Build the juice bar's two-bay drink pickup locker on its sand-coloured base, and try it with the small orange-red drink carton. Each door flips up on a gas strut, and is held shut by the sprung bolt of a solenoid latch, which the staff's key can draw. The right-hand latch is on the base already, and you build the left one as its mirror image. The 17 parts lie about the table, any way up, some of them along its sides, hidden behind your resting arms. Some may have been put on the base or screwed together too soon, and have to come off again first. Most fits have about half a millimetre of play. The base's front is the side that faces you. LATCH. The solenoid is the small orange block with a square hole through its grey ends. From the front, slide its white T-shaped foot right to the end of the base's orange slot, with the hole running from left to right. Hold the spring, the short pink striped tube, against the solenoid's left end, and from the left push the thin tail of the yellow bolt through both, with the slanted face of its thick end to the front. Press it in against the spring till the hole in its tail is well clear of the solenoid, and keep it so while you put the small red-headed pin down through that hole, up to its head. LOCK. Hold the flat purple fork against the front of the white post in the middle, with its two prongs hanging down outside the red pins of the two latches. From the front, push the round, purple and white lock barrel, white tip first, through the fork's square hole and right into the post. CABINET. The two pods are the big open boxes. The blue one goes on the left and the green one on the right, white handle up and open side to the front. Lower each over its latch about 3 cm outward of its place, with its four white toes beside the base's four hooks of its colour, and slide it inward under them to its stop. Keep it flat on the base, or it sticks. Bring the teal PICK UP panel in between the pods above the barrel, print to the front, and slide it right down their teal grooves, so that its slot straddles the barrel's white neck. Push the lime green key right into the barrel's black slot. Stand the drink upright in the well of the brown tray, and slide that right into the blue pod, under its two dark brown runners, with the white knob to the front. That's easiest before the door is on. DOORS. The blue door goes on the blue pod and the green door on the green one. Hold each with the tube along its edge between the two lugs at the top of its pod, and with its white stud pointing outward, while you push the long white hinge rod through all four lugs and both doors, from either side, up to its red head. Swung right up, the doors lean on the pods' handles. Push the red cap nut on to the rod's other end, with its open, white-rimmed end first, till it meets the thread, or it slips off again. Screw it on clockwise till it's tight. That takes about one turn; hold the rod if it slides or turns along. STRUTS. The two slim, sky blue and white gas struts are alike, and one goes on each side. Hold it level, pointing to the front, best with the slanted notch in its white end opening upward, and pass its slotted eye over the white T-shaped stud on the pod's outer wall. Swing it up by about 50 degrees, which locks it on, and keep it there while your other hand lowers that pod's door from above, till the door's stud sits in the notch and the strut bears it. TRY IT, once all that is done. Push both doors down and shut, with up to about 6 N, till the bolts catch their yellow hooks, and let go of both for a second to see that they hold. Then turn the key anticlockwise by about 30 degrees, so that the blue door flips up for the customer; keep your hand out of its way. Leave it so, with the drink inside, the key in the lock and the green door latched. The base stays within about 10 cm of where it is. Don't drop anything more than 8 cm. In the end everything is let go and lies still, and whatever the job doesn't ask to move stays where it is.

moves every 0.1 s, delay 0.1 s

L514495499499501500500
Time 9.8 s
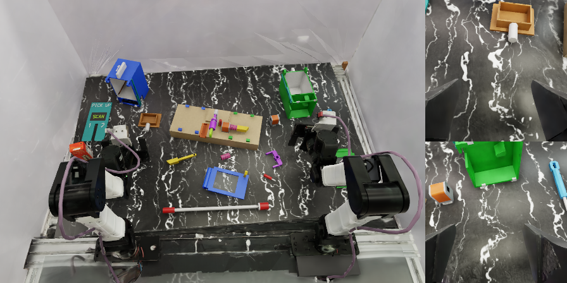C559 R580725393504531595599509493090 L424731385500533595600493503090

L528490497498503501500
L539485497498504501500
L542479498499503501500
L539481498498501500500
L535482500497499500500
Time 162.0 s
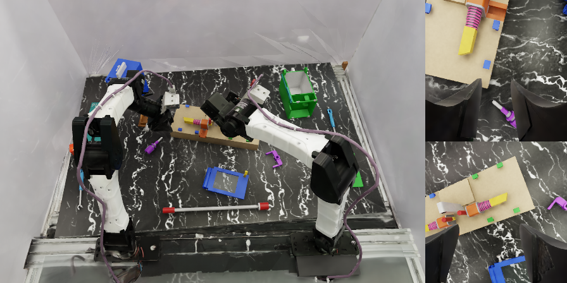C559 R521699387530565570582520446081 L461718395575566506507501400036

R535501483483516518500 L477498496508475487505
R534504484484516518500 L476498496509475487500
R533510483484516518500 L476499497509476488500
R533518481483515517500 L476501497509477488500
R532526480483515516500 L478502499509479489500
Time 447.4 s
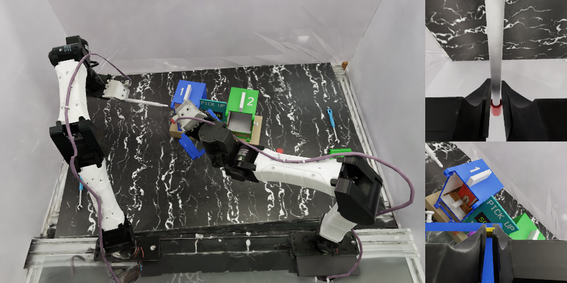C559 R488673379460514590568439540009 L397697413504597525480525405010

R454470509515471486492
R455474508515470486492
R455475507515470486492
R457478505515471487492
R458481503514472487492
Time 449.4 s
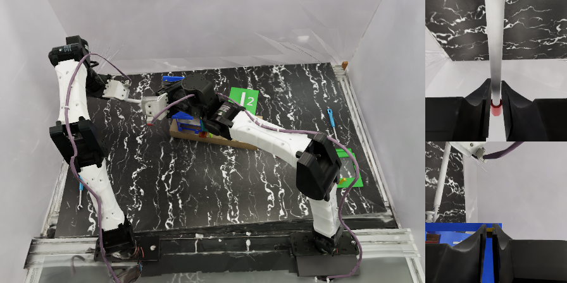C559 R459664396419521555502408538009 L397697413504597525480525405010

R492489497504490501492
R493489497504490502492
R492488496504491502492
R491488494504491502492
R489488491504491502492
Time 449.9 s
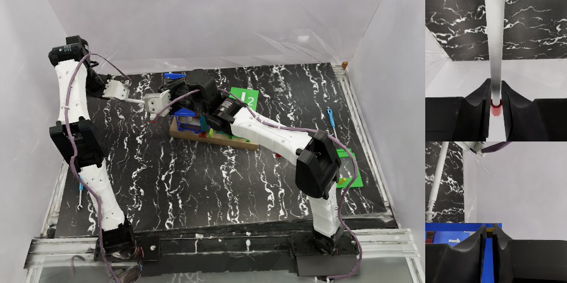C559 R461664398419522554501408538009 L397697413504597525480525405010

R488488490504491502492
R489488490504491503492
R489488490504491503492
R490488491504492503492
R492488493504493503492
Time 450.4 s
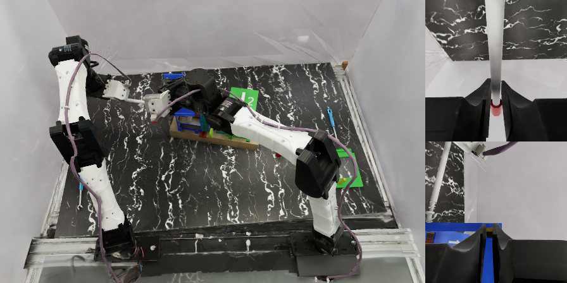C559 R460664397417522551499407538009 L397697413504597525480525405010

R494489495503495503492
R496491497502497503492
R499493499
R500496500
R501498501
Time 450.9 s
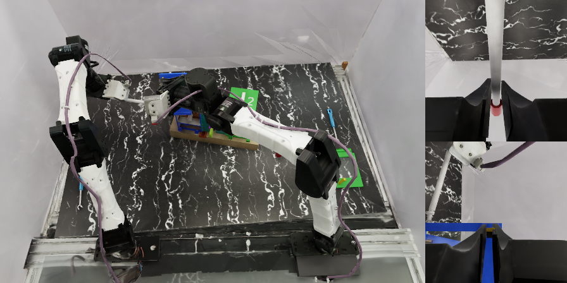C559 R458662396414518547499407535009 L397697413504597525480525405010

R502498501
R502499501
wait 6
R503500500
R504500499
R506500499
R507500499
R508500498
R509500497
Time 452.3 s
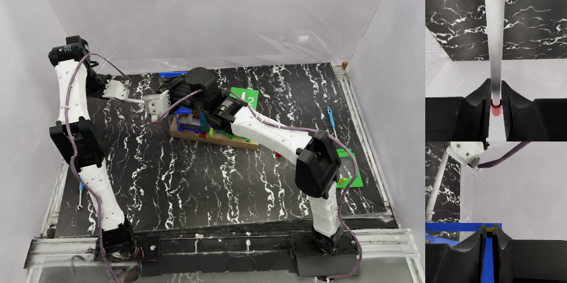C559 R458661396414518547500406535009 L397697413504597525480525405010

R508500496
R508500495
R507500495
R507501495
R506502496
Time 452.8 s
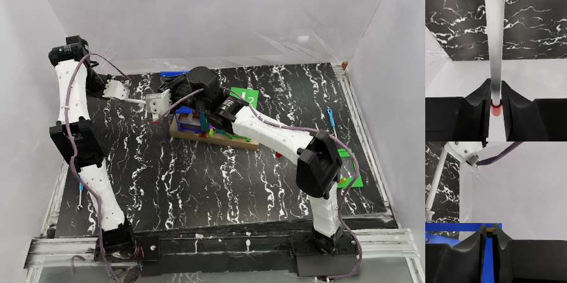C559 R459661396414518548500406535009 L397697413504597525480525405010

R506502496
R505500497
R503498498
R501498498
hold
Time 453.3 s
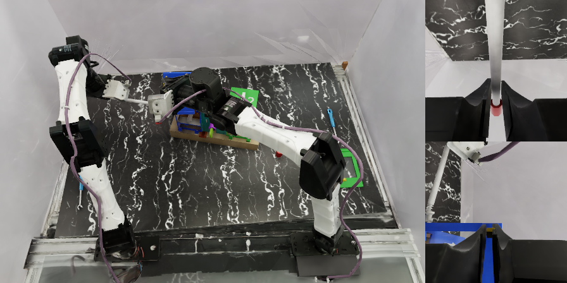C559 R461661395414518548500406535009 L397697413504597525480525405010

R498502499
R498502500
R498501500
R498502500
R499502500
R499502500
R499502500
R499503500
R499503500
R499503500
R498503500
R498503500
R498503500
R498503500
R498503500
R499503500
R499503500
R499503501
R499503500
R499503501
R499503501
R500503501
R499503501
R499503501
R497503500
R494503500500499499492
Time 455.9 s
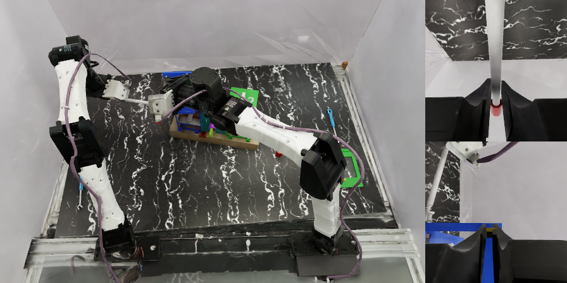C559 R460661395414518547500406535009 L397697413504597525480525405010

R493502499
R497499501
R500495500
R502491499
R504490499
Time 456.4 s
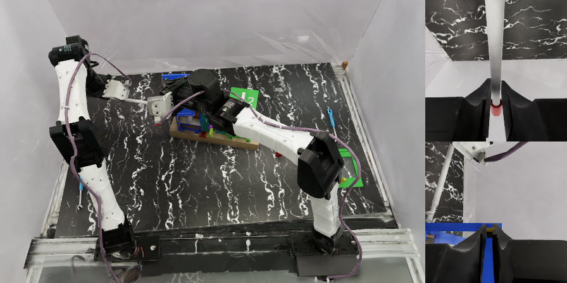C559 R460664396414520547499407536009 L397697413504597525480525405010

R503491498
R502490497
R501491496
R502491497
R502491497
R502491497
R501491497
R502491497
R502491498
R502492498
R502492498
R502494498
R501497499
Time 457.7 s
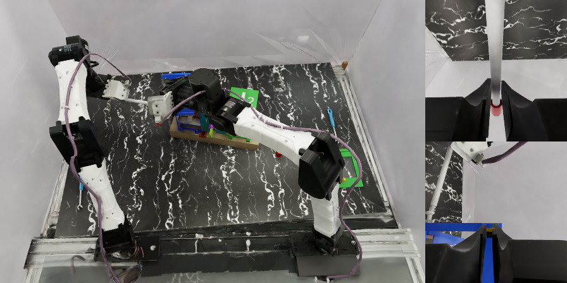C559 R460662395413518547499407536009 L397697413504597525480525405010

hold
R499503501
R499504501
R499504501
R499504501
R500503501
R500503501
R499503501
R499503500
R499503501
R500503501
R500503501
R499503500
R499503500
R500503501
R500502501
R500502501
R499502500
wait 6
R502501500
R505501500
R507502499
R509502498499501500492
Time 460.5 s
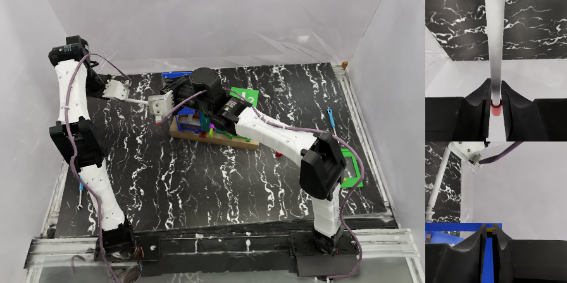C559 R460661395413518547499406535009 L397697413504597525480525405010

R508501498
R508495498
R508490499501502502492
R508490500501504502492
R508490501501506502492
R508490502501507502492
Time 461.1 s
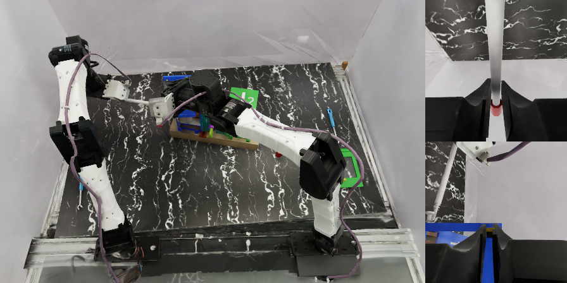C559 R461664395414520547498407536009 L397697413504597525480525405010

R508490503501508502492
R509490505501509503492
R510490506501510503492
R510490507501511503492
R509490508500511503492
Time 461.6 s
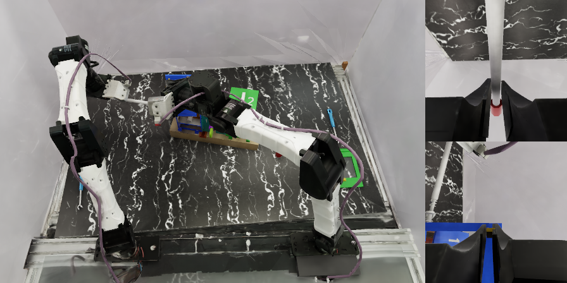C559 R462664396417520552499407536009 L397697413504597525480525405010

R508491510500511503492
R506491511500511503492
R505492512500511503492
R504492510500509502492
R504494507500507502492
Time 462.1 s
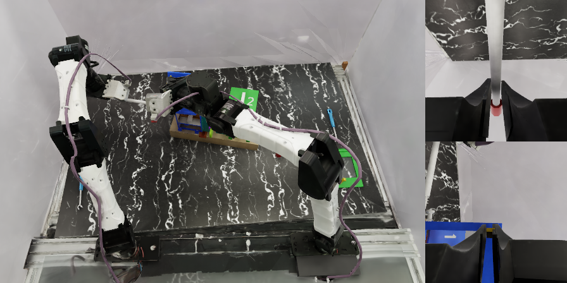C559 R463663399421519558504406535009 L397697413504597525480525405010

R503495504500505501492
R502496503500504501492
R502496503500504501492
R502496503500503501492
R502496502500503501492
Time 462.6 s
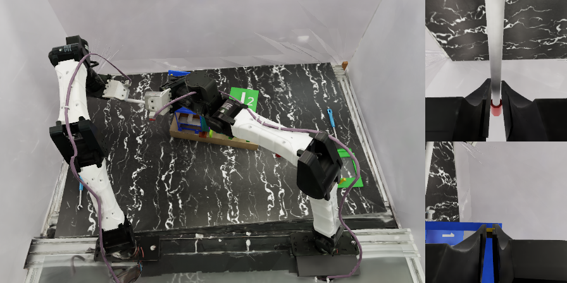C559 R463662400423519561505406535009 L397697413504597525480525405010

R502497501
R501497500
hold
hold
hold
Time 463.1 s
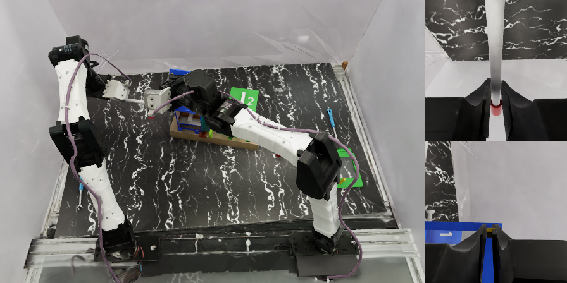C559 R464662400424518563506406535009 L397697413504597525480525405010

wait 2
R500500502
R501500504500500499492
R501500505
R500501507499500498492
R500502506
R499504504
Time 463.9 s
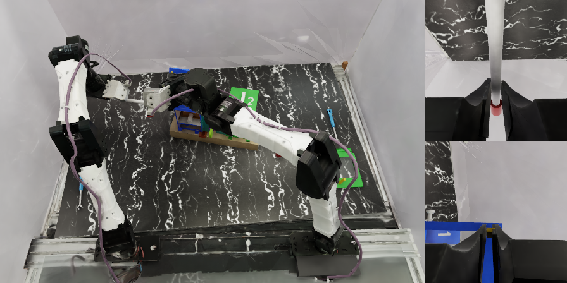C559 R463660401425519563506407535009 L397697413504597525480525405010

R499505502
R500504502
R500504502
R500504502
R500504502
R499504502
R500503502
R500502502
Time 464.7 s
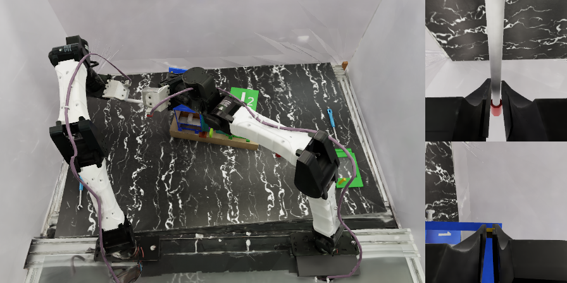C559 R463661401425520563505407536009 L397697413504597525480525405010

hold
hold
hold
hold
hold
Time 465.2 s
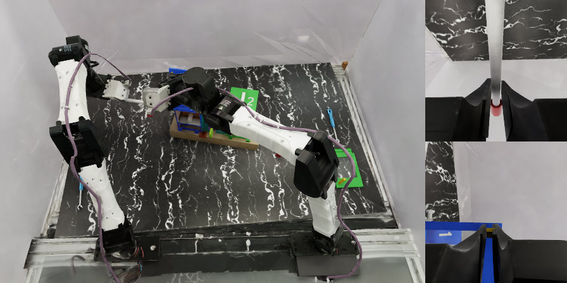C559 R463662401425521563505407536009 L397697413504597525480525405010

R501499501 L501500500
R501499503 L503500499
R501499503 L505500499
R501499502 L506500499500500499490
R501499502 L507497499
R501499502 L507495499
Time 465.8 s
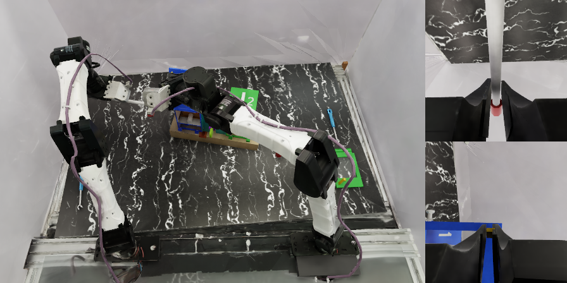C559 R463662401424521562504407536009 L398698413504597524480524405010

R501499502 L505495499
R501499502 L504492500
L503489501503500500490
L502489501503500500490
R500498501 L502489501503500500490
R500498500 L502489500503500500490
R500498500 L502490501503500500490
